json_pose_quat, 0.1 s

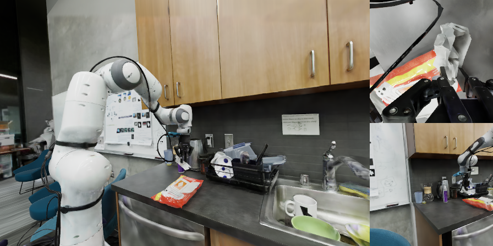R 552 9 276, -14 4 -99, 92 -37 -14, 24. Camera -175 -526 524, 82 57 -2, 57 -82 -6
{"arm": {"position": [0.552, 0.009, 0.276], "rotation": [0.054, -0.827, -0.557, 0.048], "gripper": 0.024}}

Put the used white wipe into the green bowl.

{"arm": {"position": [0.528, -0.127, 0.291], "rotation": [0.110, -0.882, -0.457, -0.035], "gripper": 0.012}}
